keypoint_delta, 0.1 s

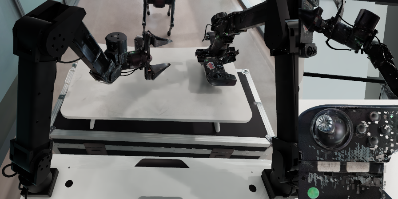R 272 572 709, 2 94 35, 100 -3 2, 79. L 69 437 592, 94 3 35, 0 -100 10, 88. Camera 619, 1 75 66, 100 -1 0

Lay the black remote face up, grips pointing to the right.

R503501497547503495466501494 L500500500501500500501500501
